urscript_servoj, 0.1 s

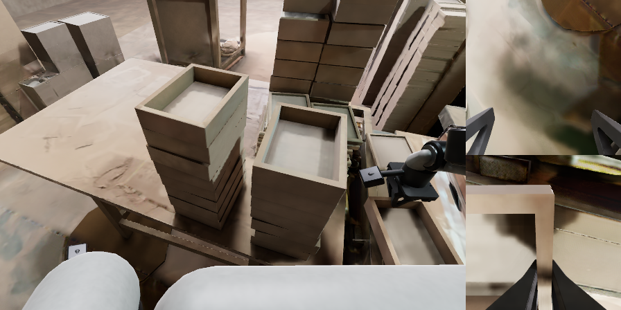R joints -56 79 -76 -112 -3 29 -55, 382 -349 32, -4 -6 -100, 99 -10 -4, 10. L joints 45 15 34 -128 -2 67 -1, 219 470 -151, 15 50 -85, 37 -83 -43, 89. Torso joints 581. Base. Camera 63 61 531, 70 0 -72, 0 -100 0
servoj([-0.9743, 1.3734, -1.3328, -1.9471, -0.0443, 0.5103, -0.9591]) # right
rq_move(227) # right
servoj([0.7768, 0.2632, 0.5852, -2.2418, -0.0350, 1.1709, -0.0225]) # left
rq_move(2) # left
set_torso([0.581])
set_base([0.000, 0.000, 0.0000])

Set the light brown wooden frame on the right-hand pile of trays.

servoj([-1.0650, 1.4243, -1.3289, -2.0186, -0.0234, 0.5328, -1.0408]) # right
rq_move(255) # right
